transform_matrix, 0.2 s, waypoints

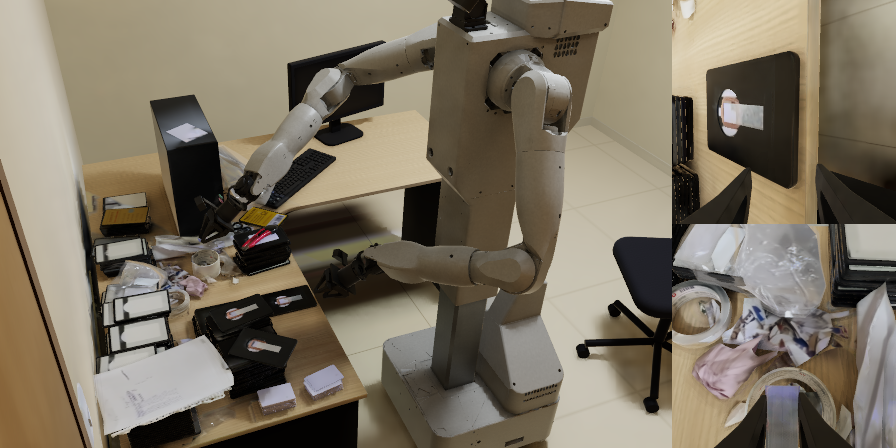R 798 -244 137, 74 2 -68, 2 -100 -1, 19. L 505 10 34, 67 -35 -66, -71 -1 -71, 39. Base. Head 0 50. Camera 1000 1489 1349, -28 -77 -56, -94 34 0
right matrix: 0.677 0.016 0.735 0.798 0.005 -1.000 0.018 -0.244 0.736 -0.008 -0.677 0.137; gripper: 0.019
left matrix: -0.236 -0.708 0.666 0.505 -0.938 -0.014 -0.347 0.010 0.254 -0.706 -0.661 0.034; gripper: 0.039
base: 0.000 0.000 0.000
head: 0.000 0.881

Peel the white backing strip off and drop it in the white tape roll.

right matrix: 0.667 0.008 0.745 0.801 0.005 -1.000 0.006 -0.251 0.745 0.000 -0.667 0.136; gripper: 0.000
left matrix: -0.236 -0.708 0.666 0.503 -0.938 -0.014 -0.347 0.010 0.254 -0.706 -0.661 0.034; gripper: 0.040
head: 0.000 0.882
